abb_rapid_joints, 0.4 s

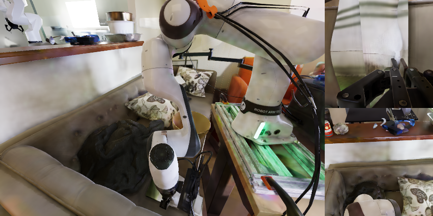R joints -11 71 26 -119 -95 144 114, 321 177 55, -9 -18 -98, 27 94 -20, 9. Camera 319 483 681, 10 -86 -50, -99 -12 0
MoveAbsJ [-10.9,71.1,26.2,-119.0,-95.3,144.2,113.7], vmax, fine, tool0;
g_MoveTo 8.7;

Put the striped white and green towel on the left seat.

MoveAbsJ [-8.8,71.4,24.4,-118.2,-97.7,144.9,116.5], vmax, fine, tool0;
g_MoveTo 0.0;
